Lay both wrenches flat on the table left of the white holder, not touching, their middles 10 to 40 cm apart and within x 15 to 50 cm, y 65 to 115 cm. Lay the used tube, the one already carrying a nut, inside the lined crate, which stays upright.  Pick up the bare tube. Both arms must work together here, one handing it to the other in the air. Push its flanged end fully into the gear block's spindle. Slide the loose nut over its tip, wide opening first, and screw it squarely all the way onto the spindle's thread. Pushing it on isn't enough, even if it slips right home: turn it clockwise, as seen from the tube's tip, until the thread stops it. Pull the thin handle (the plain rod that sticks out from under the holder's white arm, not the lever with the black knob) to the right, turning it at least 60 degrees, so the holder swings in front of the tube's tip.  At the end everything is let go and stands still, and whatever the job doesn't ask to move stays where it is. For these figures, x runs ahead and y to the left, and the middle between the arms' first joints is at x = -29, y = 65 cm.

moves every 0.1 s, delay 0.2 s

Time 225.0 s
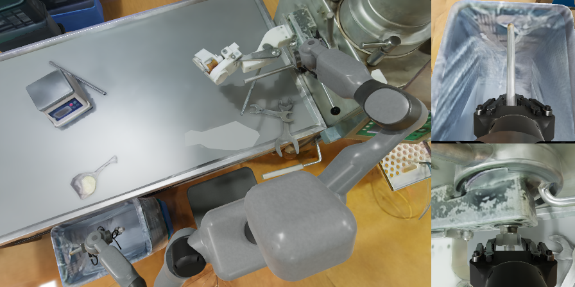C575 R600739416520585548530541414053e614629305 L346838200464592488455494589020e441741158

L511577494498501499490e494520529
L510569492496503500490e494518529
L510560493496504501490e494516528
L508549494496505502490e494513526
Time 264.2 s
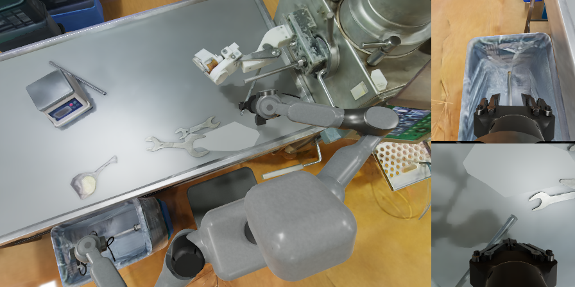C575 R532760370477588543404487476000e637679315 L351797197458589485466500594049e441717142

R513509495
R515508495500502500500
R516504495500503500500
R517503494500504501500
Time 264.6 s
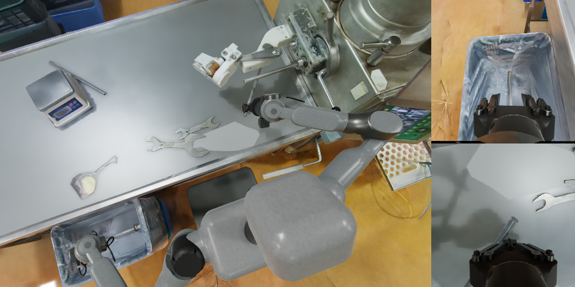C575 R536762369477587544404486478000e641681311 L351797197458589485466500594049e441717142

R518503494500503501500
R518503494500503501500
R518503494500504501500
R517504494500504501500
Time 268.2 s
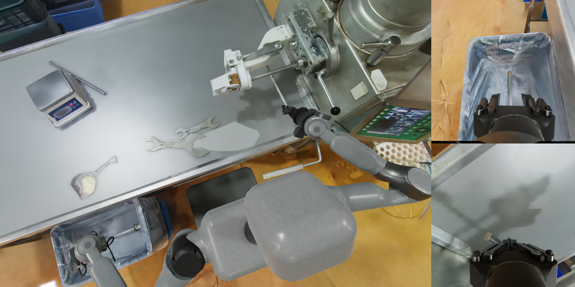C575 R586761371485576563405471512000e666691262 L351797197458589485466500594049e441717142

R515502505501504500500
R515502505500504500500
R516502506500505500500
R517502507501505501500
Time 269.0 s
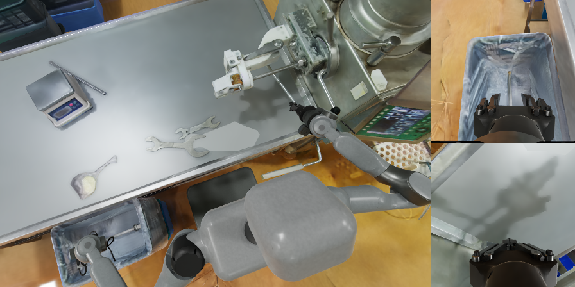C575 R596761375491574567408468522000e666692259 L351797197458589485466500594049e441717142

R515501506500504500500
R513501506500503500500
R512501507501504500500
R511500507501504501500
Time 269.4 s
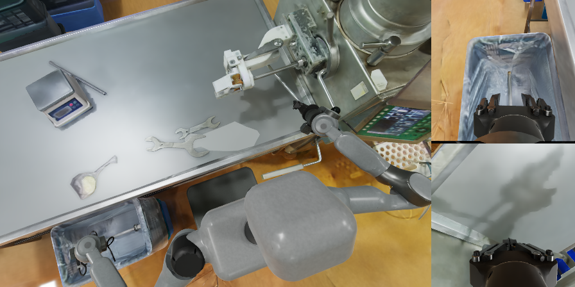C575 R601762378493574567409468526000e666692258 L351797197458589485466500594049e441717142

R510501506
R509500506500502500500
R509500505501503500500
R508500505
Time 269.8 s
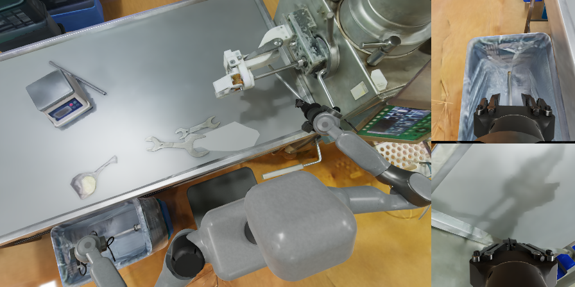C575 R604762380495573568410467529000e666692258 L351797197458589485466500594049e441717142

R507500504501502500500
R507500504
R507501504500502500500
R507501504
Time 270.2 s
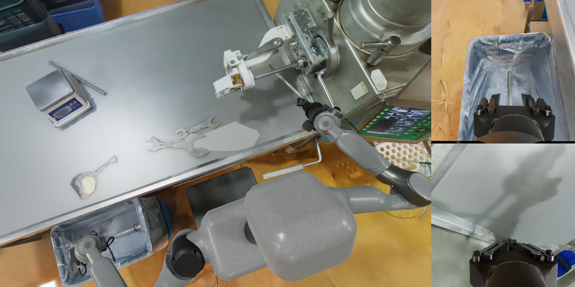C575 R606762381496572569411466531000e666692258 L351797197458589485466500594049e441717142

R506500504500502500500
R505500504
R505500504501502500500
R505500504
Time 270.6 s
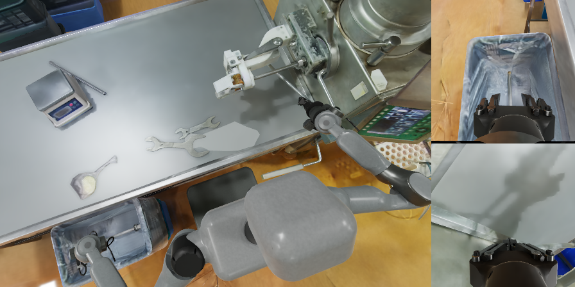C575 R608762382498572569412466533000e666692258 L351797197458589485466500594049e441717142

R505500503
R506500504500502500500
R506500504
R504500503
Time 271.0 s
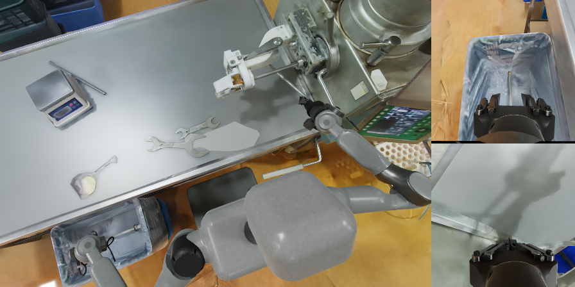C575 R609762383499571570413465534000e666692258 L351797197458589485466500594049e441717142

R502500502
R502500501
hold
hold
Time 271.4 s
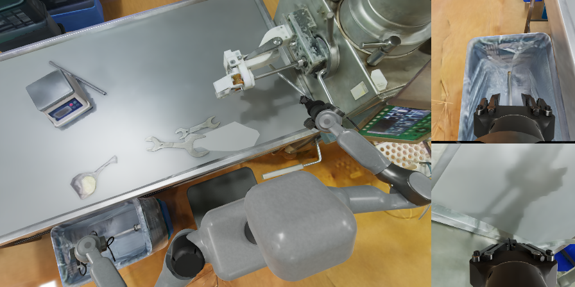C575 R610762384499571570413465535000e666692259 L351797197458589485466500594049e441717142

hold
R490481495500501500514
R479462488500500500506
R470447487502498500526
R475445486502499500521
R478444486502499501540
R479443486502499501540
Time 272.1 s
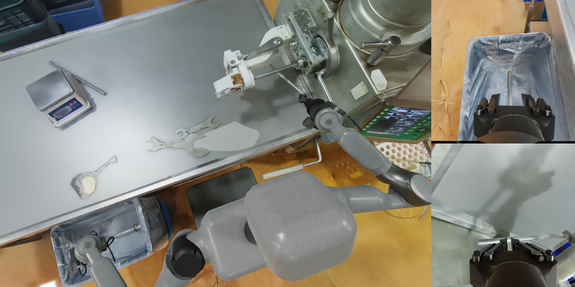C575 R604748379501572569413466536017e666694259 L351797197458589485466500594049e441717142

R487464493502499500529
R492484500502499500513
R498498500
hold
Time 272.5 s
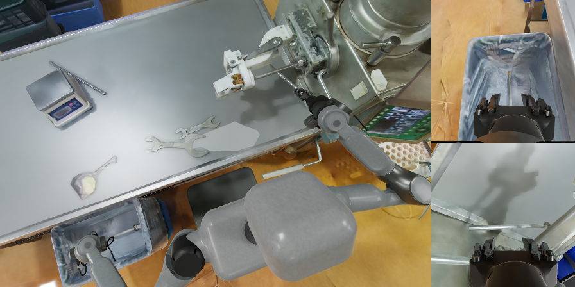C575 R598732375500571570413465536062e666695262 L351797197458589485466500594049e441717142

hold
hold
hold
hold
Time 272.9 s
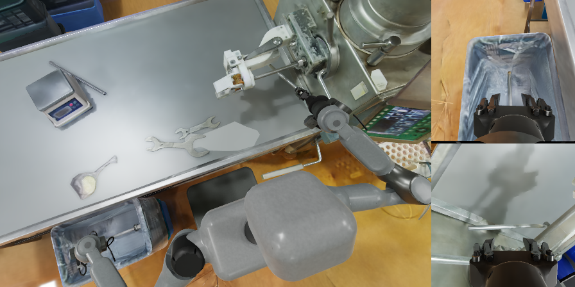C575 R598732375500571570413465536062e665695262 L351797197458589485466500594049e441717142

hold
hold
hold
hold
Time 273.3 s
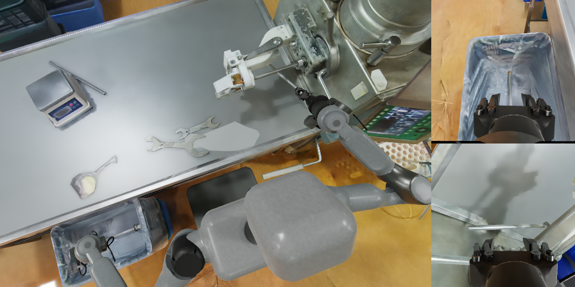C575 R598732375500571570413465536062e665695262 L351797197458589485466500594049e441717142

hold
hold
hold
hold
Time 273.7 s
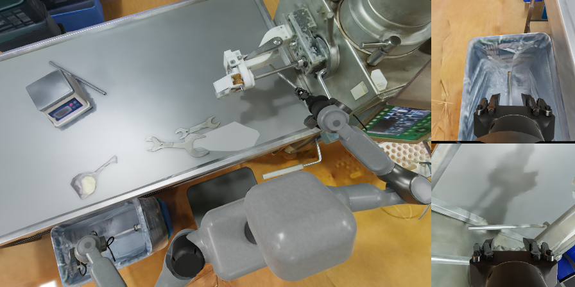C575 R598732375500571570413465536062e665695262 L351797197458589485466500594049e441717142

done
